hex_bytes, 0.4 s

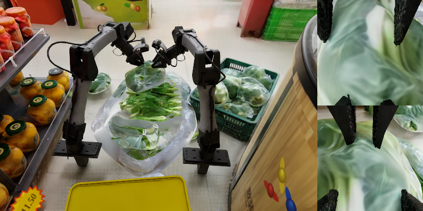R -15 551 933, -80 59 5, 8 1 100, 55. L -74 559 931, 67 74 -5, -5 -2 -100, 19. Camera 917, 1 67 74, 100 -1 0

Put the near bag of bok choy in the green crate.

7FD7F88057FE80B80E87880D800806800811806EE0
